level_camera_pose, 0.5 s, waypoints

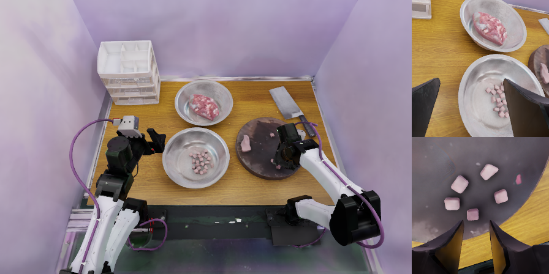R 323 885 378, 18 91 36, 93 -4 -37, 34. L -195 717 417, 24 25 94, 94 -30 -16, 86. Camera 965, 0 87 50, 100 0 0
R581721345518591536593496463034 L451679354524525594594470484086

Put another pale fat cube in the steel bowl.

R580728346514592538594499466033
